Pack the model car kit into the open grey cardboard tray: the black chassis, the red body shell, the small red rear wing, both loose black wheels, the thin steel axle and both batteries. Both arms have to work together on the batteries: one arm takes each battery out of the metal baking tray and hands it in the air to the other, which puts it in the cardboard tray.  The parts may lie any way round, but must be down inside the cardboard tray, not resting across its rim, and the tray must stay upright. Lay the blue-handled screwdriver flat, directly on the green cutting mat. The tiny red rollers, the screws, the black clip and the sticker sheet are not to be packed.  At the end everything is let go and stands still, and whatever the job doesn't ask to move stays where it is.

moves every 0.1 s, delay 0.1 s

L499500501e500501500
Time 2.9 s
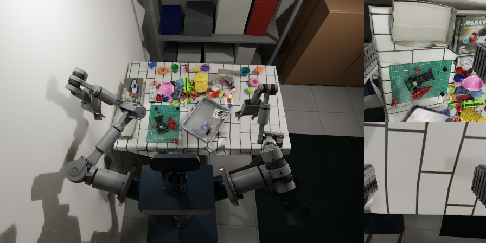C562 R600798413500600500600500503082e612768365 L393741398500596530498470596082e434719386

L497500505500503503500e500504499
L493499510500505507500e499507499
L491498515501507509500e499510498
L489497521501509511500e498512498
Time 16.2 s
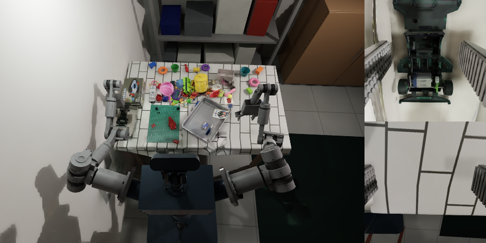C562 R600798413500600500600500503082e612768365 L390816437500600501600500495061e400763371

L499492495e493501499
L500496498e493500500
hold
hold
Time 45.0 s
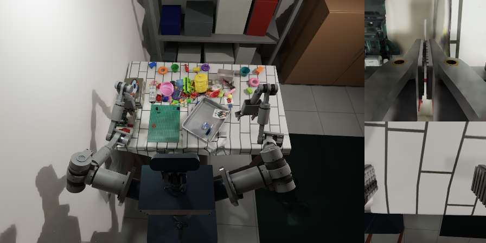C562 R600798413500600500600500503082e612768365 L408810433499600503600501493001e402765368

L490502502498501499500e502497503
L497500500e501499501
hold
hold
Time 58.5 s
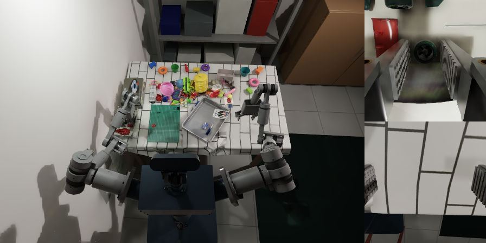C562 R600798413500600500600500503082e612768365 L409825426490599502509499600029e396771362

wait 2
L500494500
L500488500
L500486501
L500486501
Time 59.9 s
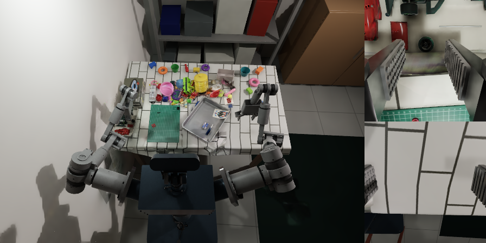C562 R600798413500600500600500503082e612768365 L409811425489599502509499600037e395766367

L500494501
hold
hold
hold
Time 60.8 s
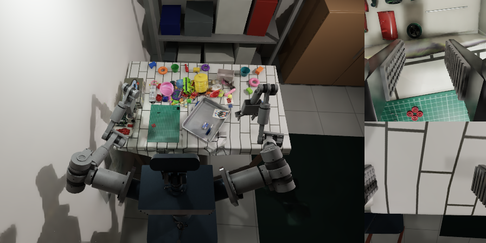C562 R600798413500600500600500503082e612768365 L416810429491599505524498597037e397764369

L551507518502528499500e520490508
L556507518503531500500e522489508
L559507517504533501500e524487507
L561507516505535501500e526486507
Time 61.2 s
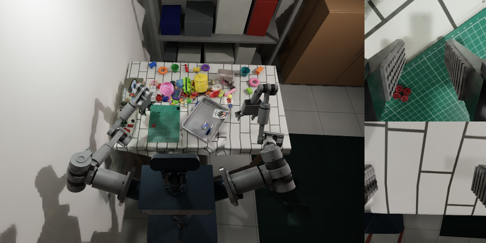C562 R600798413500600500600500503082e612768365 L439813438495599512565494576037e406759372

L561507515505534501500e526485506
L558506514505533502500e527484506
L554504513506532503500e526484504
L550503511507530503500e525485503
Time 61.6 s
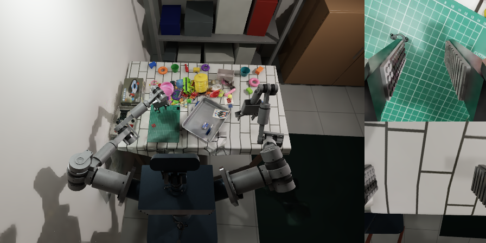C562 R600798413500600500600500503082e612768365 L465816445502598520595492532037e417753375

L545502511507528504500e523486502
L538501511506524504500e521486501
L532499510506520503500e518488500
L525498508506517503500e513491500
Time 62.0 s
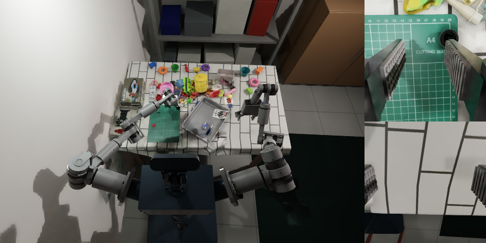C562 R600798413500600500600500503082e612768365 L484817450507596528599496490037e426747376

L517498506504512503500e510494500
L509499503502506501500e506496500
L504499501e501500500
hold
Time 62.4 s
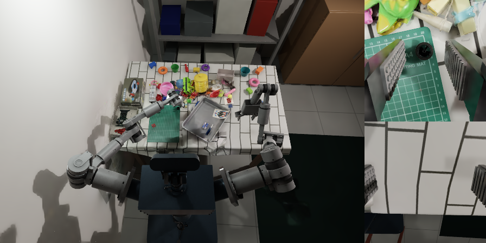C562 R600798413500600500600500503082e612768365 L490816452508594532597500475037e430745376

hold
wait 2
L499505501
L497509501
L497512500
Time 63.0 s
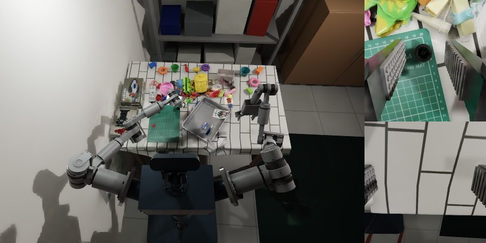C562 R600798413500600500600500503082e612768365 L490817452509594532597499475037e430745375

L499513500
L500512499e498498502
L500510499e497496503
L497506502
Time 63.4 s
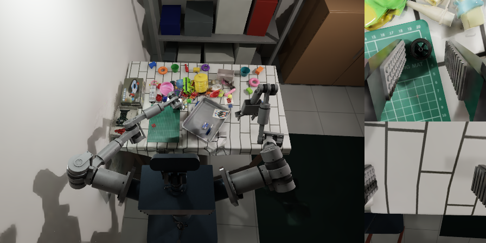C562 R600798413500600500600500503082e612768365 L491823451509594532597499474037e430746375

L499505501
L500503500500500500495
L500501500500500500495
L500500500500500500491
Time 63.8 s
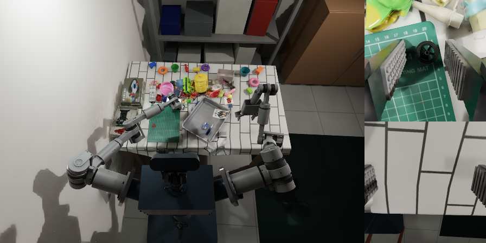C562 R600798413500600500600500503082e612768365 L490824453509594532597500475035e430746375

L500500500500500500491
L500500500500500500491
L499500500500500500491
L500501500500500500491
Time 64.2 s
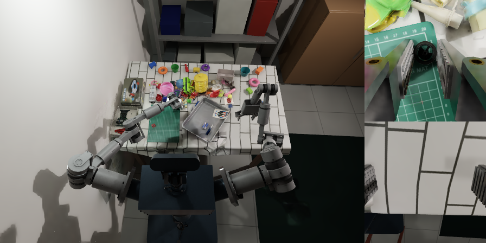C562 R600798413500600500600500503082e612768365 L490824453509594532597500475021e430746375

L500500500500500500491
L500500499500500500495
L500500500500500500495
L500494500500500500495
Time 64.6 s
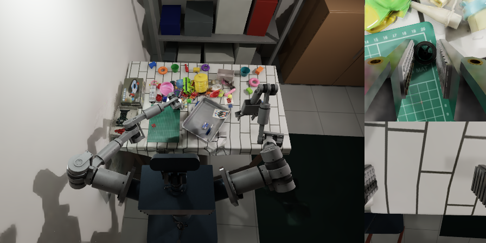C562 R600798413500600500600500503082e612768365 L490824452509594532597500475021e430745375

L500488500500500500506
L500486501e493490508
L500486501e493488509
L498485502
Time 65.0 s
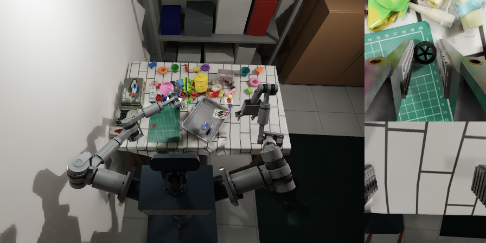C562 R600798413500600500600500503082e612768365 L490820452509594531597499474021e428743377

L499486501
L500492501
L500498501
hold
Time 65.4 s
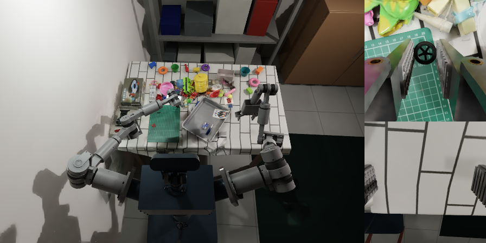C562 R600798413500600500600500503082e612768365 L490816452509594532597500474021e427741379

hold
L498500499500499500500e500501500
L492500497499495500500e497503499
L483501495498489500500e494506499
L474501494497484500500e491510498
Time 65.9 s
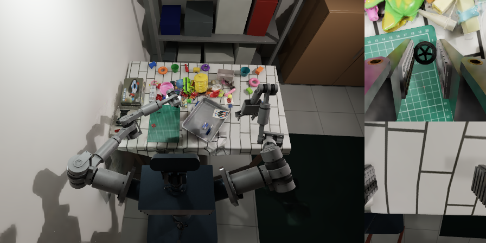C562 R600798413500600500600500503082e612768365 L487816451507595532598500480021e426742378

L466500494496481500500e488513497
L459498493497476500500e485515496
L451497492498472500500e482518495
L444497492498469499500e481519494
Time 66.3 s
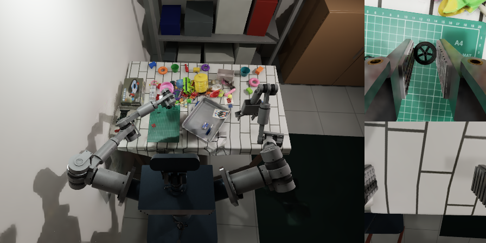C562 R600798413500600500600500503082e612768365 L471815448496596528599500515021e420748377

L438496491499466499500e480519493
L434494488500464500500e481519492
L431494484500463501500e482518491
L431494481500463501500e482517490
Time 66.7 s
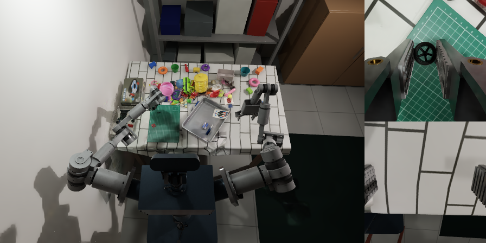C562 R600798413500600500600500503082e612768365 L442812443482596522577500564021e412756374

L434494479501463501500e483516490
L439495477501466502500e485515490
L447496476501470502500e486513491
L458497477501475502500e488510492
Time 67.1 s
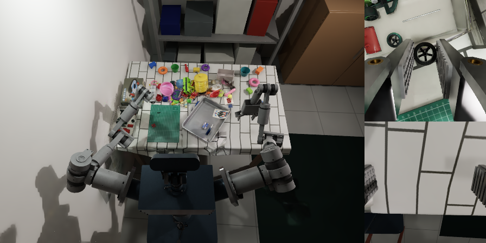C562 R600798413500600500600500503082e612768365 L414809434471595510532500595021e405762370

L469498482501482501500e492508494
L482499490501490501500e496505496
L494500496500496500500e499501499
hold
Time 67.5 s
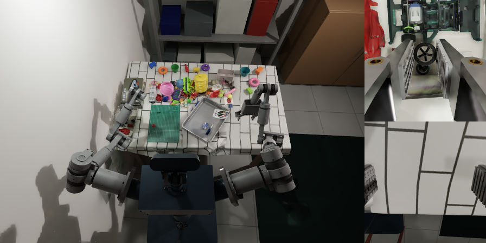C562 R600798413500600500600500503082e612768365 L403808427467594504509499600021e402766367

hold
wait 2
L500506500
L500512500
L500514500
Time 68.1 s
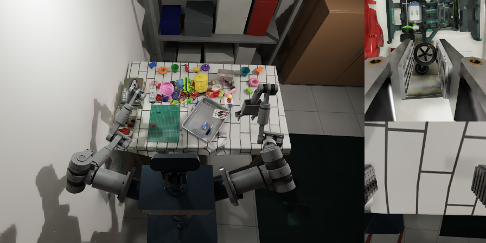C562 R600798413500600500600500503082e612768365 L403810427468595504508499600021e402766367

L499514500
L500514499
L500508499e492500500
L500508499e490499501
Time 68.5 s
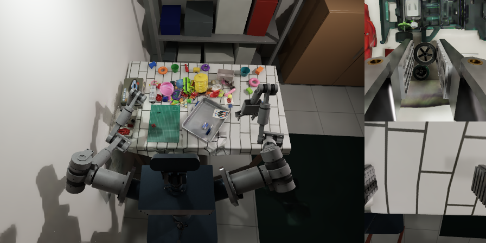C562 R600798413500600500600500503082e612768365 L403816427468595504508499600021e401768365

L498511501
L499513500
L500514499
L500514499
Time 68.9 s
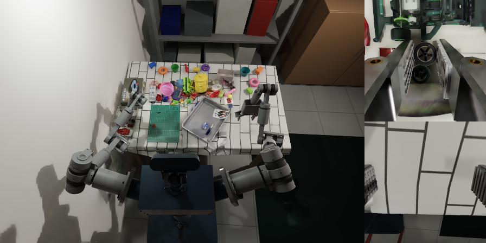C562 R600798413500600500600500503082e612768365 L403820428468595504508499600021e399768364

L500508499
L500504499e493498502
L500504500e492497503
L498502501500500501514
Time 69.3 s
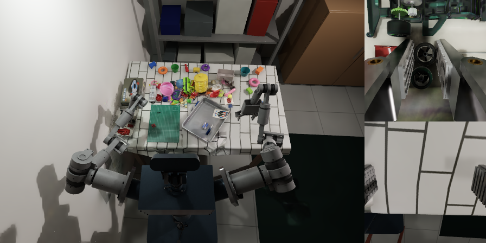C562 R600798413500600500600500503082e612768365 L403824427468595504508499600021e398769364

L499500500500500501508
L500500500500500500505
hold
hold
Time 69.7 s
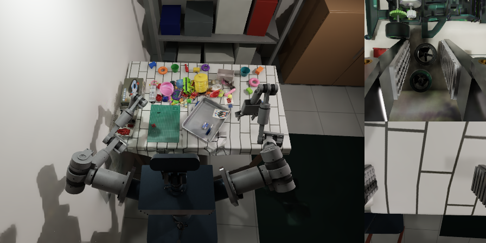C562 R600798413500600500600500503082e612768365 L403824427467594504508499600029e397769364

hold
L500494500
L500488500
L500486501
L500486501
L500490501
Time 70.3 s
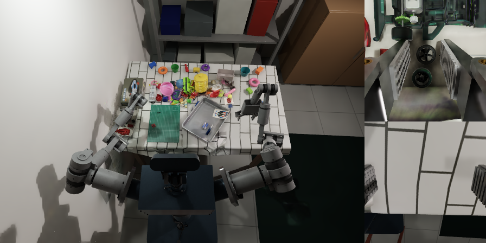C562 R600798413500600500600500503082e612768365 L402820427467594503508499600029e397768365

L500490500500500500504
L500487500
L501486501e494493507
L501486501e493492507
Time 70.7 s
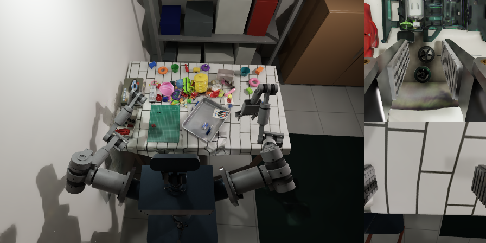C562 R600798413500600500600500503082e612768365 L403815427467594503508499600031e397766367

L498488501
L499494501
hold
hold
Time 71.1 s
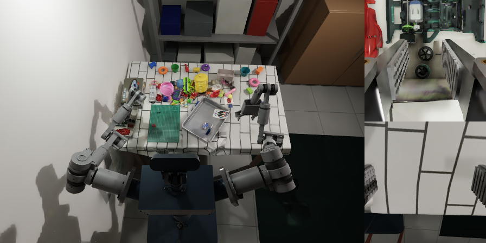C562 R600798413500600500600500503082e612768365 L403811427467594503508499600031e396764369

hold
Re500500500
R498501501500502500500e499500500
R496501501500504500500e498500500
R495502501500505500500e497500501
R493503502500507501500e496500501
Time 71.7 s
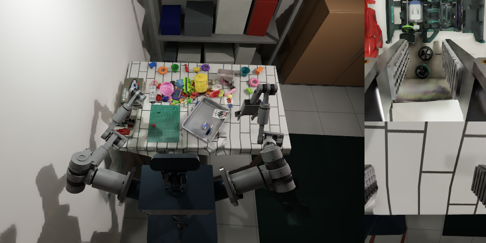C562 R599798413501600500600499499082e612768365 L403811427467594503508499600031e395764369

R491503502499509501500e495500501
R490503502499510500500e494500502
R488504503500511500500e493501501
R487505503500513500500e492501501
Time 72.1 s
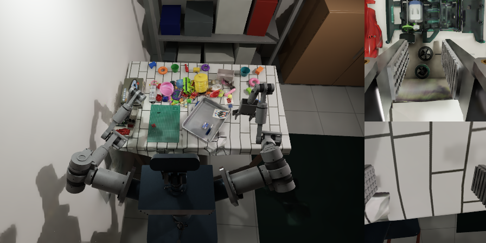C562 R595800414500600499599500484082e610768366 L403811427467594503508499600031e395764369

R485505503499514501500e492500501
R484505503499515501500e491500502
R483505503499516500500e490500501
R482506503499516500500e490500501
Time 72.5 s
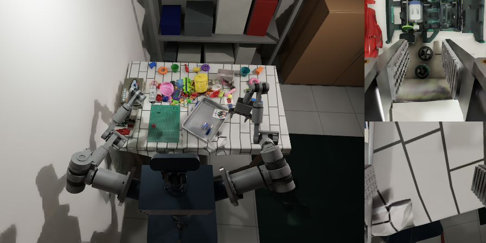C562 R589802415499600498592500461082e606768366 L403811427467594503508499600031e395764369

R481506503500517500500e490500501
R480506503500518500500e489500501
R479506503499518500500e488500502
R479506502499519500500e488499502
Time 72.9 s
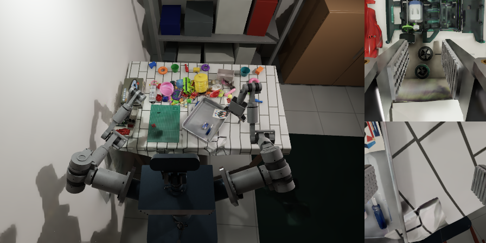C562 R581805417499600498577499436082e602768367 L403811427467594503508499600031e395764369

R478505502499519500500e488500501
R478506502499519500500e488499501
R478506501500520500500e488500501
R477505501500520500500e488500500
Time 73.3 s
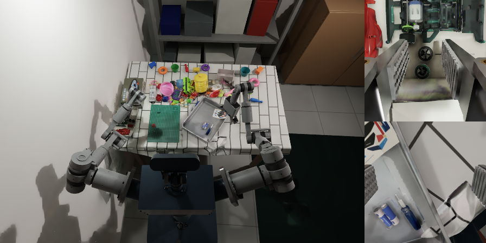C562 R571807418499600497553499415082e596768367 L403811427467594503508499600031e395764369

R477505501499519500500e488498501
R478505500499519499500e488498501
R478505500500519499500e488499501
R478505500500518499500e489499500
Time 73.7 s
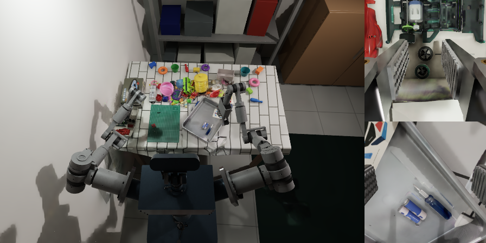C562 R562810418499600497524498403082e591767368 L403811427467594503508499600031e395764369

R479505499500518499500e489499500
R479504499500518500500e489499500
R480504499500517500500e489499500
R481504499500516499500e490498500
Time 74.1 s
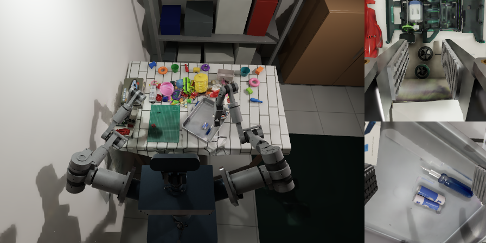C562 R553812418499600498495498400082e587767368 L403811427467594503508499600031e395764369

R482504498500515499500e490498500
R483503498500514500500e491499500
R484503499500514500500e492499500
R485503499501513499500e492498500
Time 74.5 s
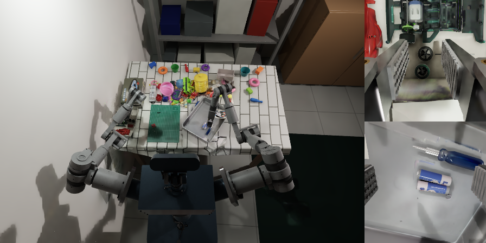C562 R545813417500600498471498404082e582766368 L403811427467594503508499600031e395764369

R487502498501511499500e493499499
R489502498500509500500e494499500
R490502499500508500500e495499500
R491501499500507500500e496499500
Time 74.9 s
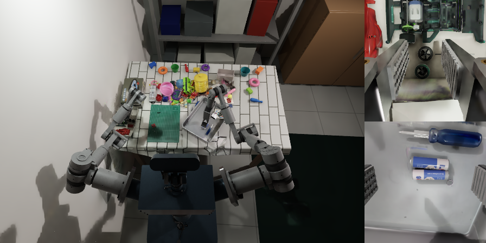C562 R540814417500600499455499411082e580766368 L403811427467594503508499600031e395764369

R493501499500506500500e497499500
R496501499501504500500e498500499
R498500499e499500499
Re499499500
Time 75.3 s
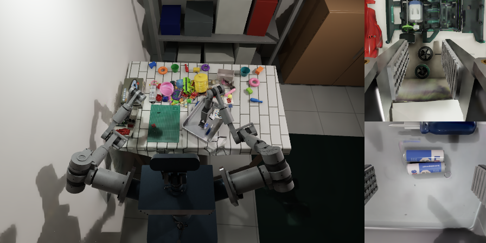C562 R537815416500600500448500415082e578765368 L403811427467594503508499600031e395764369

hold
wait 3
R495504502500498500495
R491508504500494500495
R494506503499495500490
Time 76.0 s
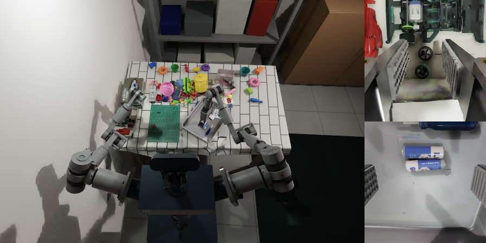C562 R536816417500600500450500413079e578765367 L403811427467594503508499600031e395764369

R498508501499499500491
R500512500500500500494
R500514500
R500514500
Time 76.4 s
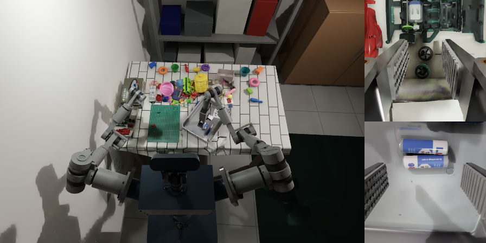C562 R535820418500600500452500412067e578766367 L403811427467594503508499600031e395764369

R500514499
R500510499
R500506499
R500505500
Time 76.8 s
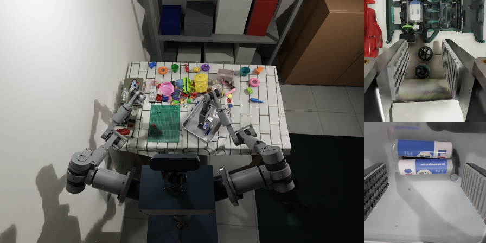C562 R534825418500600500452500412067e578767365 L403811427467594503508499600031e395764369

R501503500500499499495
R500501500500499499495
R500500500500500500490
R500500500500500500490
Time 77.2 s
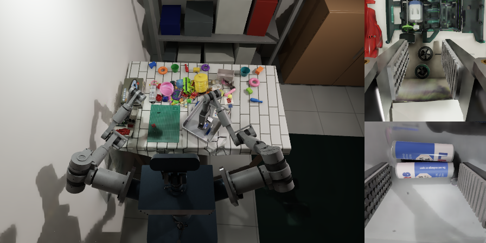C562 R535826417501600499453500412060e578767365 L403811427467594503508499600031e395764369

R500500500500500500490
R500500500500500500490
R500500500500500500490
R500500500500500500490
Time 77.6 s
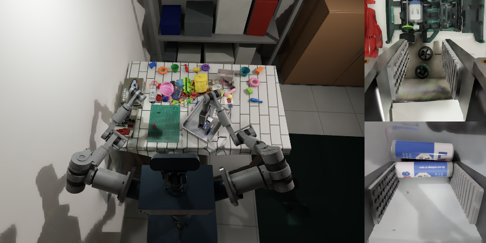C562 R535826417501600500453500412049e578767365 L403811427467594503508499600031e395764369

R500500500500500500495
R500500500500500500495
R500494500500500500495
R500488500500500500505
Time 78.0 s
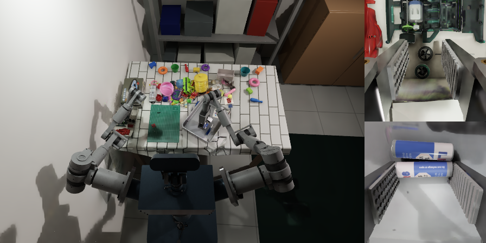C562 R535826417501600499453500412049e578767365 L403811427467594503508499600031e395764369

R500486501
R500486501
R500486501
R500486500
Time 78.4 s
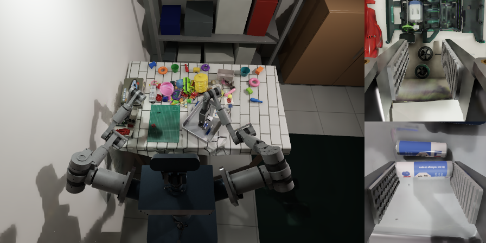C562 R534820417501600499453500412049e577766367 L403811427467594503508499600031e395764369

R499486500
R500492501
R500492501
R500488500
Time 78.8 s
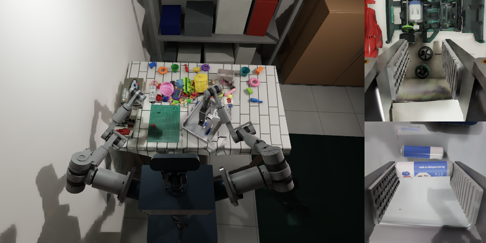C562 R534816417501600499453500412049e576764369 L403811427467594503508499600031e395764369

R500486501
R500486501
R499486501
R500486500
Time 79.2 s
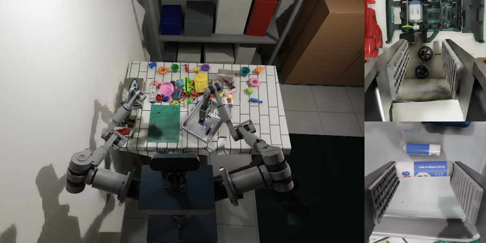C562 R534810417501600499453500412049e576762370 L403811427467594503508499600031e395764369

R500486500
R500492501
R500498501
hold
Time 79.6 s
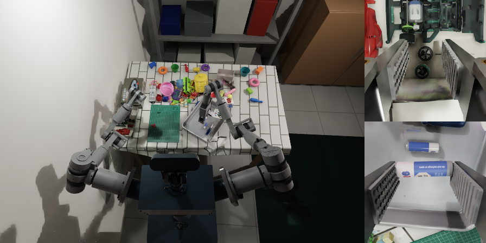C562 R534806417501600499453500412049e575760372 L403811427467594503508499600031e395764369

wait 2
R497502500500499502500e501502499
R489506499500495505500e504505497
R480511497500491510500e507509494
R471513494501488515500e511514490
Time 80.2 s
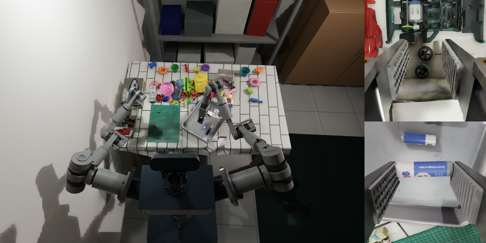C562 R530807417495600499458497409049e577761371 L403811427467594503508499600031e395764369

R464513491501486518500e514517487
R459510488502485521500e515518485
R456503485503486524500e517520482
R455496483503487526500e518520480
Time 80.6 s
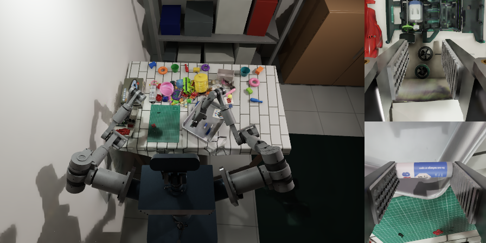C562 R512811413464593498482491402049e582768365 L403811427467594503508499600031e395764369

R458488484504489527500e519519479
R463481486504493527500e519519478
R470476488504496526500e518517478
R478473491504498524500e516515479
